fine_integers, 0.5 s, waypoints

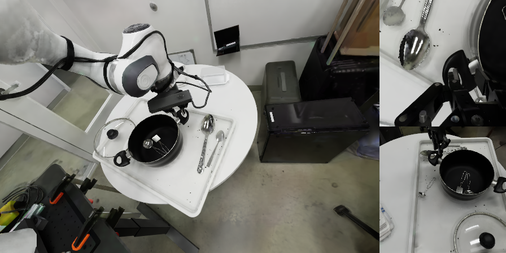R 632 -105 148, 0 2 -100, -66 75 2, 30. Camera 391 -463 604, 35 49 -80, 52 -81 -26
63186,-10510,14765,-11042,29281,331,3003

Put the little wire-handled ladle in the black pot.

67645,1220,15543,-16113,26945,130,3018
